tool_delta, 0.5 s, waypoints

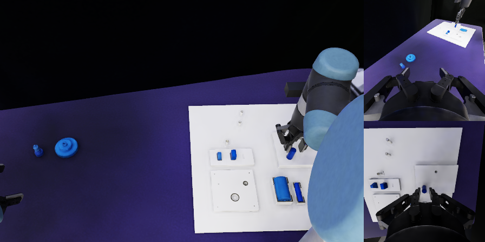R 290 731 460, 0 100 0, 100 0 3, 28. L -372 665 324, 57 64 51, 66 0 -75, 85. Camera 803, 0 81 59, 100 0 0

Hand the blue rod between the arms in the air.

R498499510500499500499 L500500500500500500499
